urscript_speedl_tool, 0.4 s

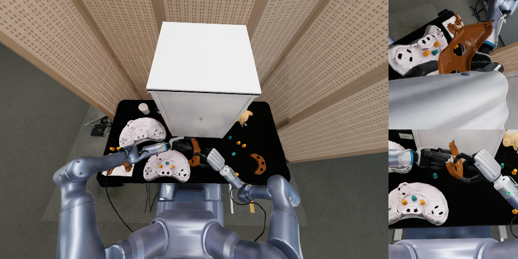R 24 634 83, -89 45 0, -36 -71 60, 48, tips 5 97 117, -7 137 140, -14 88 86, -30 82 72, -47 87 67. L 5 648 158, 88 -36 -32, 48 67 56, 59, tips -14 98 126, -6 145 141, 8 84 88, 24 83 75, 41 91 65. Camera 901, 2 93 37, 100 -2 0

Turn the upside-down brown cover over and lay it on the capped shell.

speedl(in_tool([0.000, 0.000, 0.000, 0.00, 0.00, 0.00]), a=5) # right
rq_move(255) # right
set_thumb([0.000, 0.000, 0.000]) # right
set_index([0.000, 0.000, 0.000]) # right
set_middle([0.000, 0.000, 0.000]) # right
set_ring([0.000, 0.000, 0.000]) # right
set_little([0.000, 0.000, 0.000]) # right
speedl(in_tool([0.001, -0.001, 0.026, 0.00, 0.00, 0.00]), a=5) # left
rq_move(78) # left
set_thumb([0.000, 0.000, 0.000]) # left
set_index([0.000, 0.000, 0.000]) # left
set_middle([0.000, 0.000, 0.000]) # left
set_ring([0.000, 0.000, 0.000]) # left
set_little([0.000, 0.000, 0.000]) # left
